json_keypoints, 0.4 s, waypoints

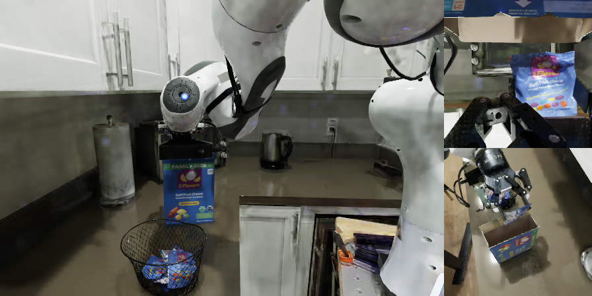R 621 -172 309, 49 -78 -39, 85 52 1, 65. Camera 204 519 447, 36 -90 -23, -93 -37 0
{"arm": {"points": [563.2, -77.9, 355.5, 585.2, -194.3, 308.7, 657.7, -149.6, 309.2]}}

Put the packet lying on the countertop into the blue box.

{"arm": {"points": [568.6, -78.2, 323.6, 607.7, -184.3, 277.6, 645.9, -160.8, 277.6]}}
